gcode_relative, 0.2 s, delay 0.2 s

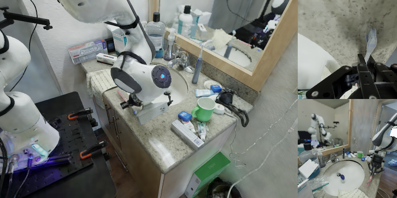R 387 2 21, -7 58 -81, -99 -10 1, 10. Camera 177 -518 597, 37 62 -70, 87 -50 1

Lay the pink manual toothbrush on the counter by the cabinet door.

G91 G1 X-2.9 Y0.1 Z0.0 A0.0 B0.1 C-0.3 S32.0
